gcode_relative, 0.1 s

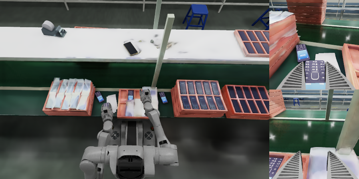R 656 -118 94, 86 5 -51, 7 -100 1, 69. L 490 247 87, 85 21 -49, 25 -97 2, 55. Camera -105 -15 1394, 51 0 -86, 1 -100 1

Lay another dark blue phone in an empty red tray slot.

T1 G91 G1 X-0.2 Y-15.6 Z-1.1 A0.1 B0.7 C0.6 S71.1
T2 G91 G1 X2.3 Y-11.1 Z2.6 A-0.1 B-0.9 C-1.2 S43.0
